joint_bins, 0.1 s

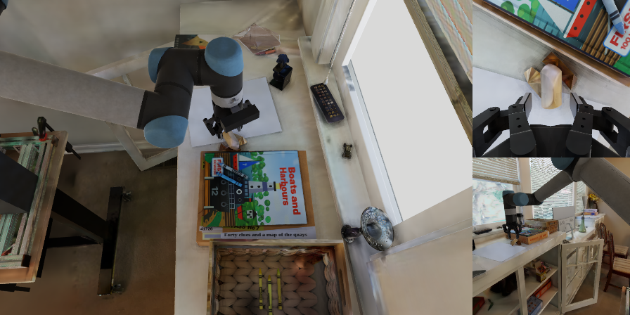R joints -187 -41 62 -112 -90 58, 797 35 66, 0 0 -100, -91 -42 0, 49. Camera 796 -423 800, 2 45 -89, 100 -6 -1

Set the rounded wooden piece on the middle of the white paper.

128 128 128 128 128 128 146
